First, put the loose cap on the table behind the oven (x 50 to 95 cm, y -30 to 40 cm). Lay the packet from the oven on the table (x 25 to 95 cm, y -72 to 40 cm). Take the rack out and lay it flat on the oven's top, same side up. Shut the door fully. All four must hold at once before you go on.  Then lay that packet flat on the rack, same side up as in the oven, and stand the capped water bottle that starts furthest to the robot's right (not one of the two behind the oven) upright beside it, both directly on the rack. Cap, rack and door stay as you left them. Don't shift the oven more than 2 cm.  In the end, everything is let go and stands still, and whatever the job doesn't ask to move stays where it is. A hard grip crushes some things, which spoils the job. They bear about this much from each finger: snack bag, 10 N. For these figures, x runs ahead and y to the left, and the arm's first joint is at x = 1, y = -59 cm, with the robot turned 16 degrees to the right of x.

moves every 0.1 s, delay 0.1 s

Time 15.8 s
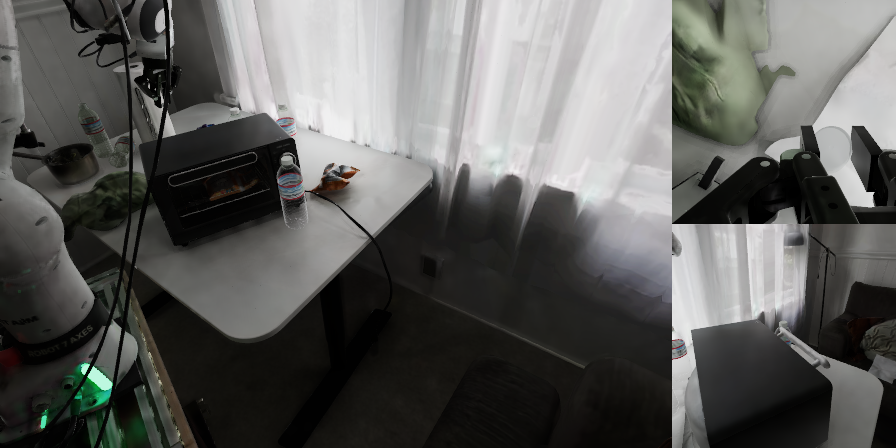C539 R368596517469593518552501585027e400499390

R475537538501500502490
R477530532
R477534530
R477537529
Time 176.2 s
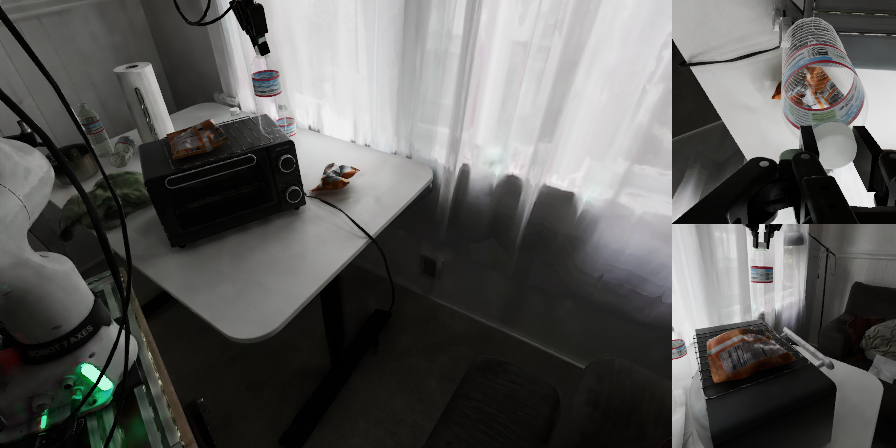C539 R451553468519598510450501587028e380483357

R455483530
R457483531
R459484530e513501506
R464484528
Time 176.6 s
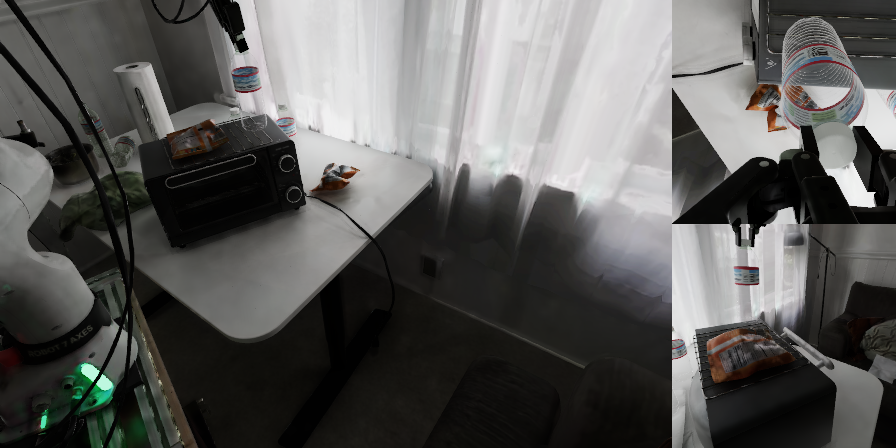C539 R439553476519598510450501587027e380483358

R470485524
R479491518
R486496512
R490499508
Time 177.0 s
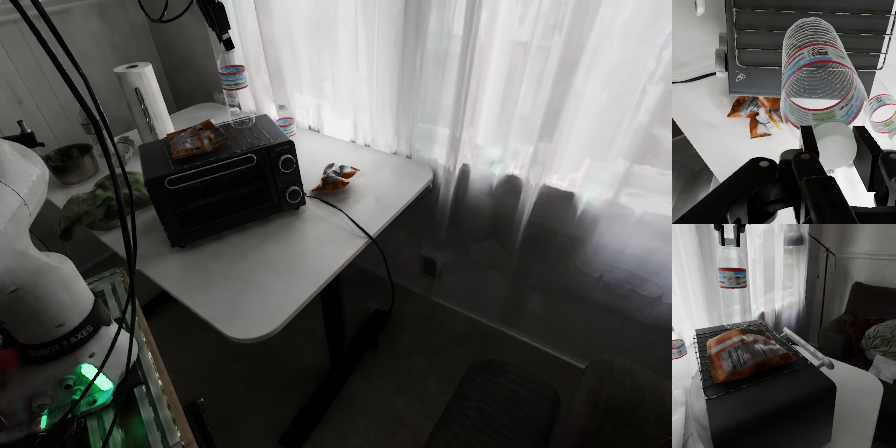C539 R432554481518598510450501587027e384483360

R492498507
R492497507
R492496507
R492494507
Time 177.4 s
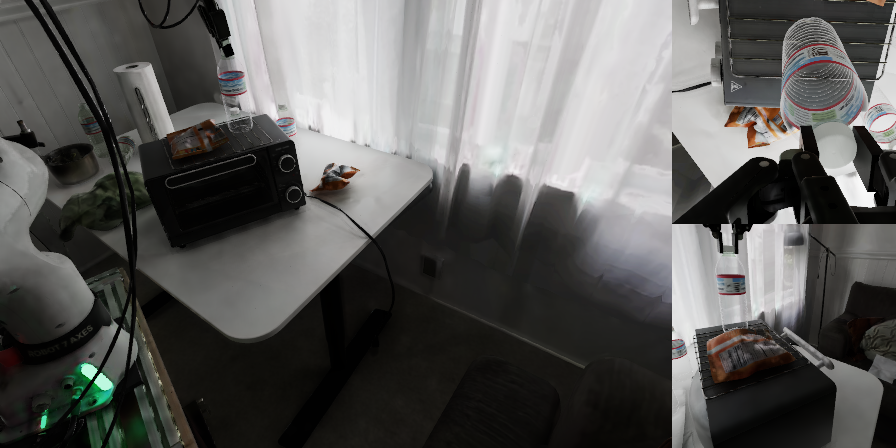C539 R431557482517598509451501587027e386483361

R493495506501499497490
R495496505501499497490
R495496504501499497490
R496494504502499498490
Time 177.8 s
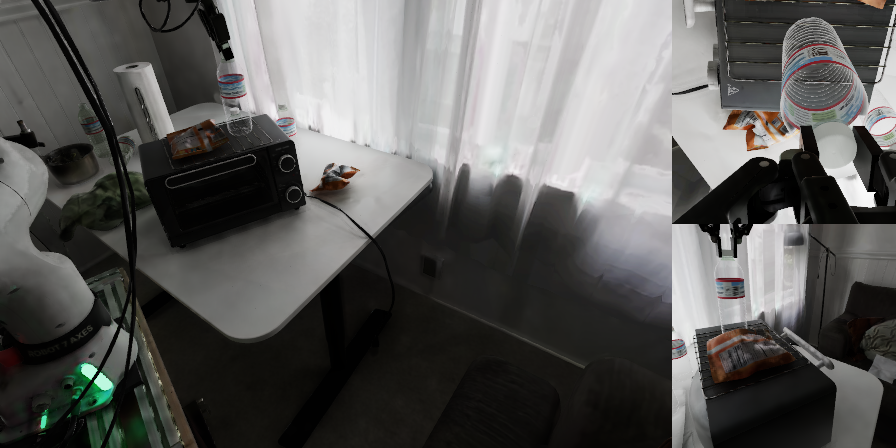C539 R430559483517598508451501587027e387483361

R495493504
R495493503
R495493503
R495493503
R495493503
R495493502
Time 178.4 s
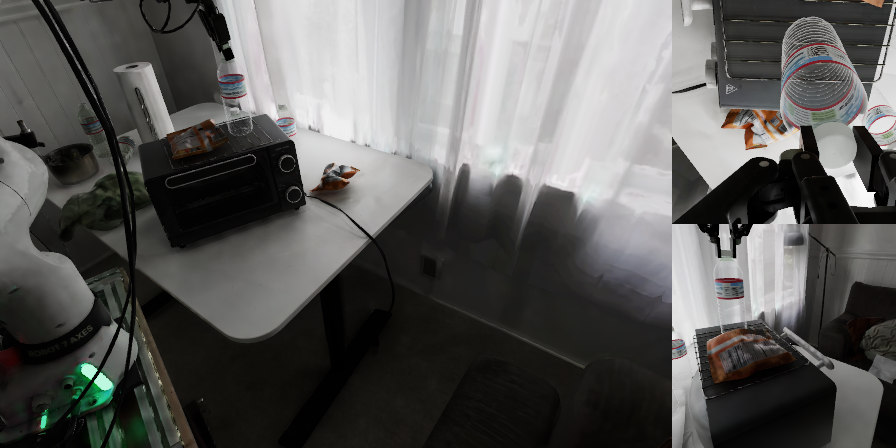C539 R430559483517598509450501587027e387483361

R497493501
R499493499
R501494498
R501496498
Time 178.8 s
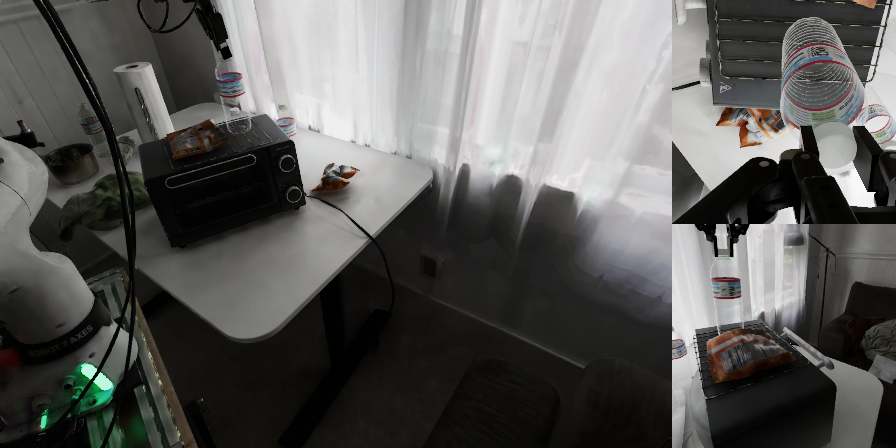C539 R429558484519598510450501586027e386483361

R501498498
R501499498
hold
R500501499
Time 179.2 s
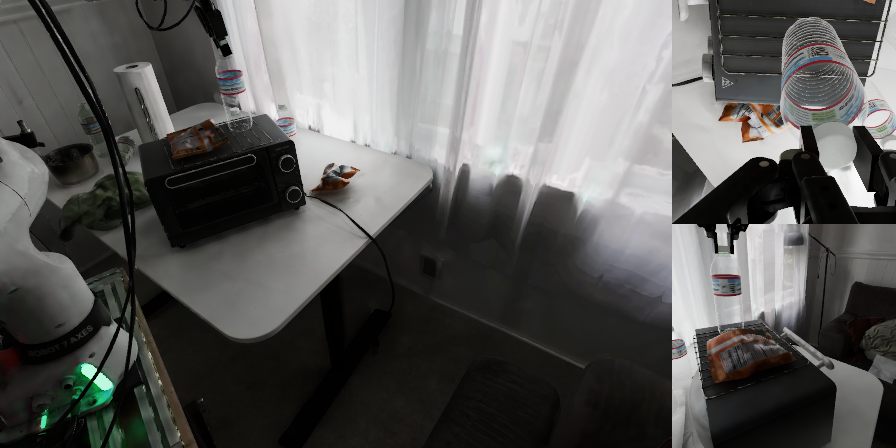C539 R430557484519598510450500587027e385483361

R499502499
R499501499
hold
hold
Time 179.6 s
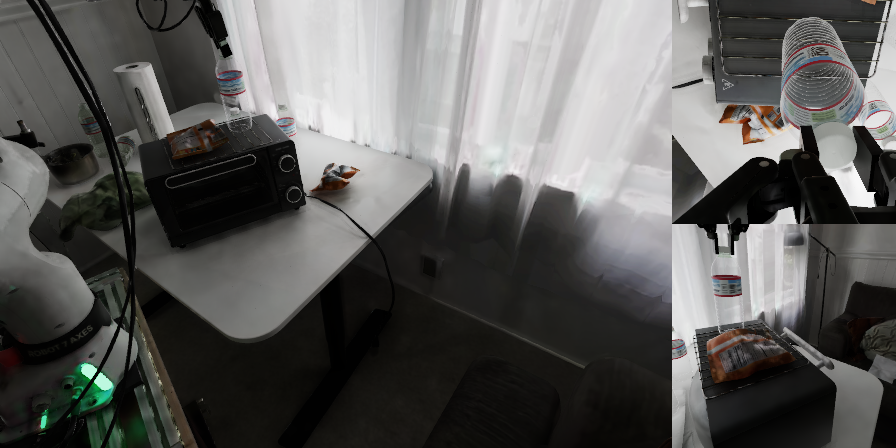C539 R429557484519598510450500587027e385483361

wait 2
R500504500
R500508500
R500507500499500500527
R500506501500499500527
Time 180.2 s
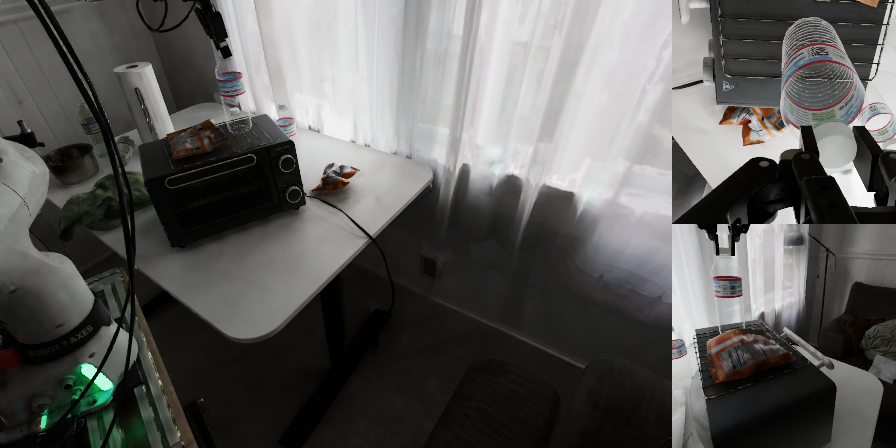C539 R429559483518598509450501587027e385483361

R500503502500500500527
R501503502500500500521
R501504502500500500512
R501505502
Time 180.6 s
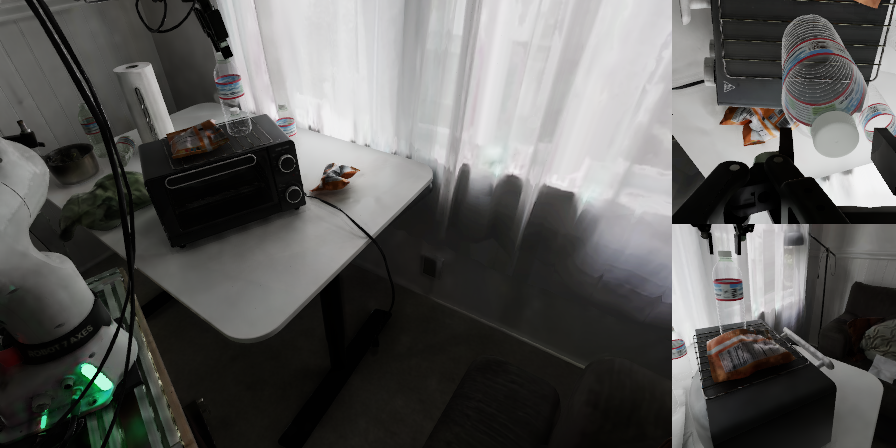C539 R429558483519598510450501587055e385483360

R501505502
R500505502
R500505502
R500505502
R501504501
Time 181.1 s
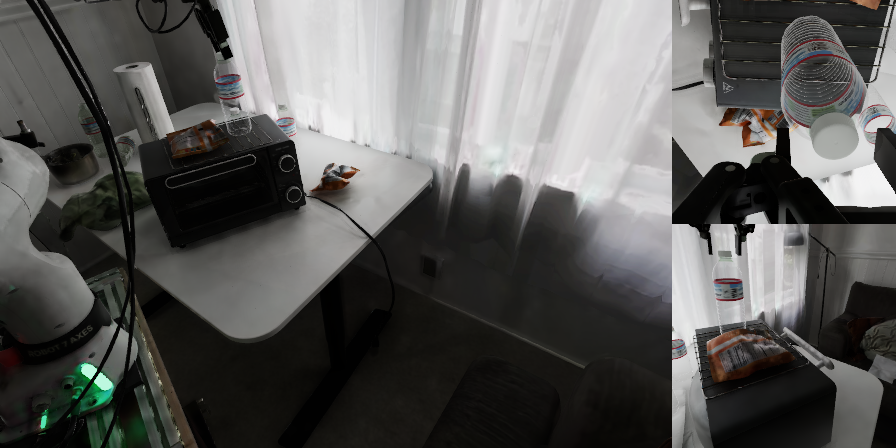C539 R429559483518598510450501586055e385483361

R501502501
hold
R500479500
R500457500
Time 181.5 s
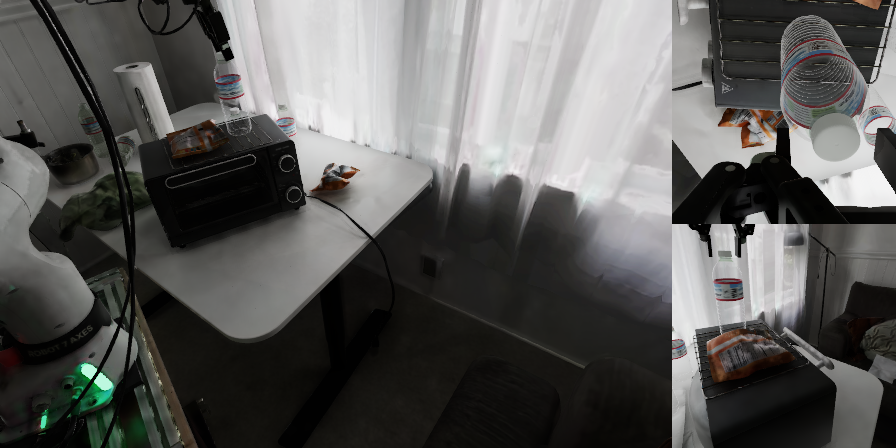C539 R429559484518598510449501586055e386483361

R500437499
R499425497
R498442495
R498463494
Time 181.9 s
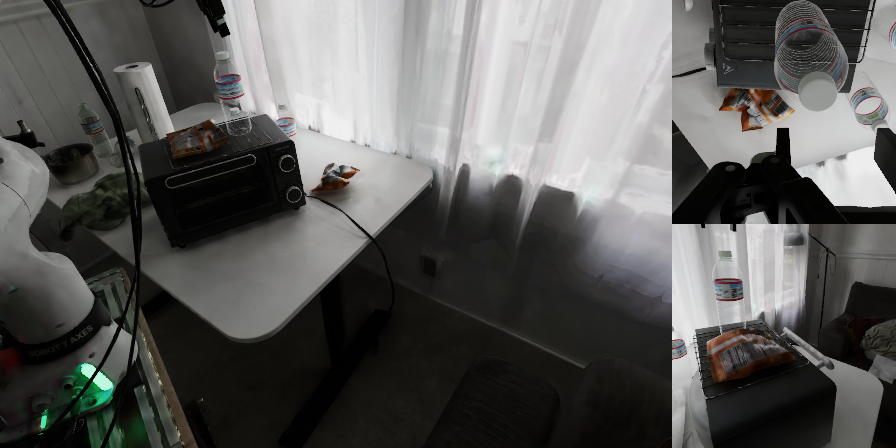C539 R430542485519597511451500587055e386483361

R498483494
R498494493
R498496494
R498496494
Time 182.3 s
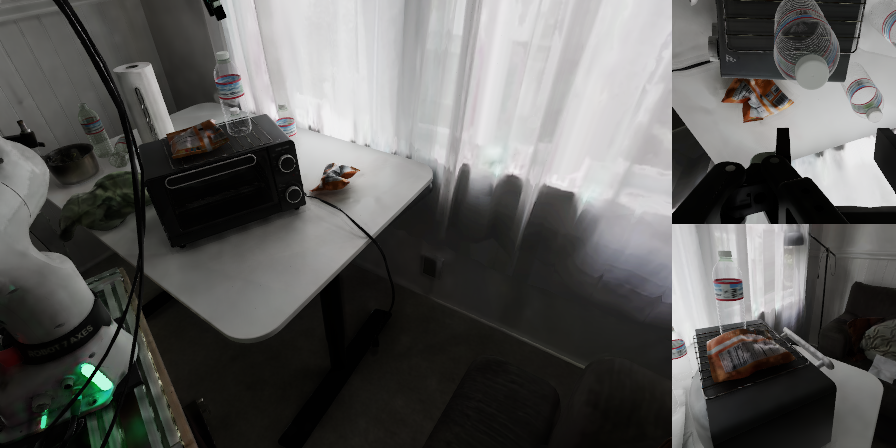C539 R430539485519597511451500587055e386483361

R498496496
R499496498
R499498499
hold
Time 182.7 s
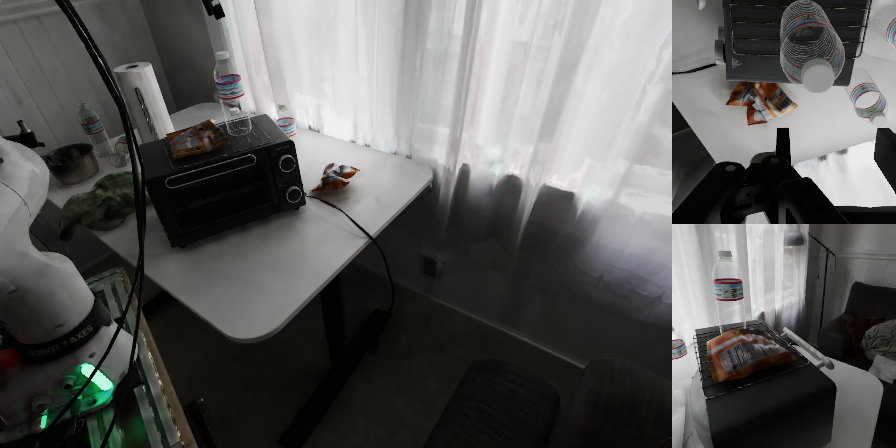C539 R429538484519598509450501587055e386483361

hold
hold
hold
hold
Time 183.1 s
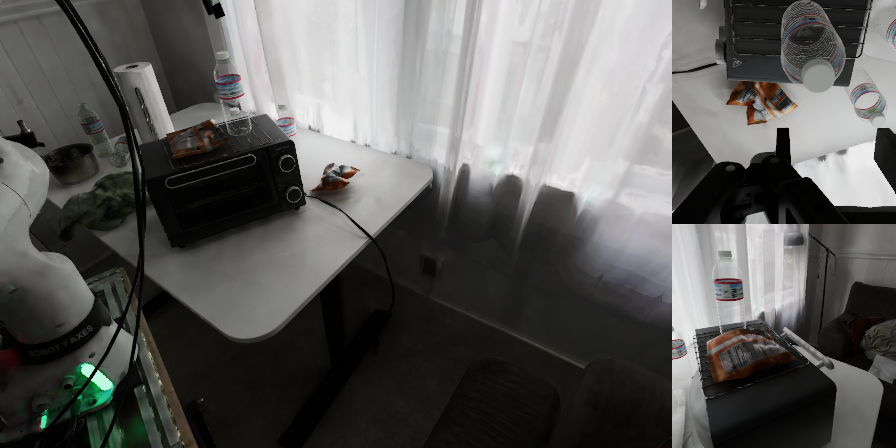C539 R429538483519598509450501587055e386483361

hold
hold
hold
hold
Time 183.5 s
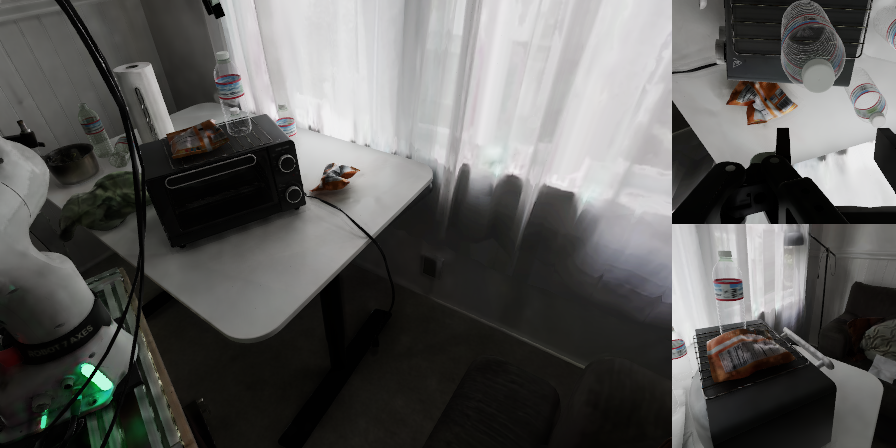C539 R429538483519598509450501587055e386483361

hold
hold
hold
hold
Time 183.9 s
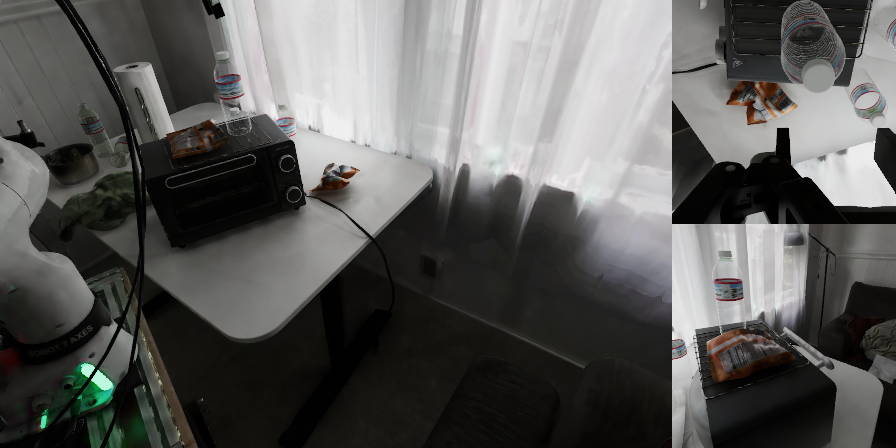C539 R429538483519598509450501587055e386483361

hold
hold
hold
hold
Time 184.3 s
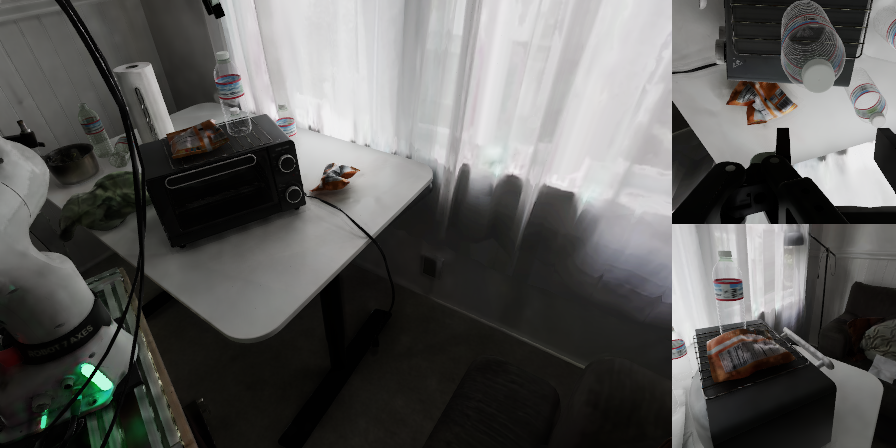C539 R429538483519598509450501587055e386483361

done
